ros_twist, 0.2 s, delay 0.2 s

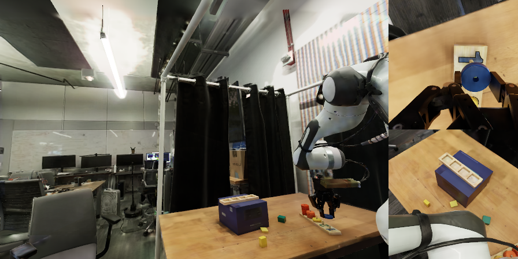R 399 -352 71, 0 0 -100, 44 90 0, 37. Camera -67 520 395, 90 -41 14, -41 -91 -4

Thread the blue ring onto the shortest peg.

twist: {linear: {x: -0.007, y: 0.003, z: -0.015}, angular: {x: 0.00, y: 0.00, z: 0.00}}
gripper: {position: 0.000}
